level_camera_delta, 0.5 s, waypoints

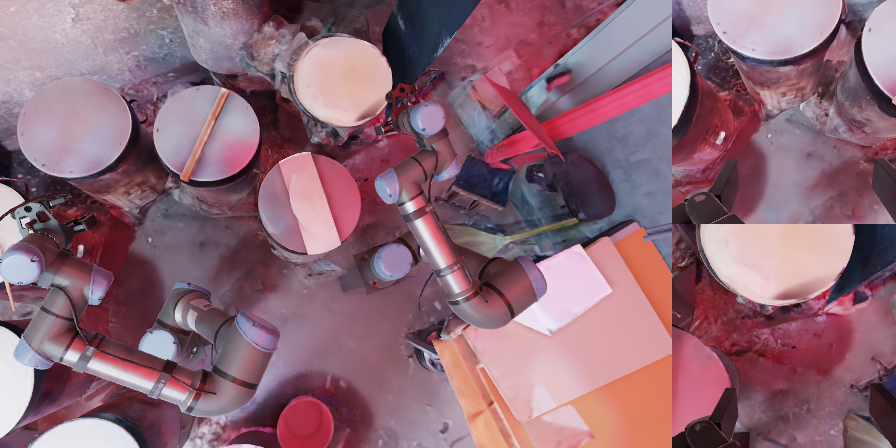R 324 1153 564, -2 92 39, 93 -13 35, 88. L -550 1136 226, -17 87 45, 93 -1 37, 88. Camera 2313, 12 97 21, 99 -12 0

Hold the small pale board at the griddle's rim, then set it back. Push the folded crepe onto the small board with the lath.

R666560529450492449500
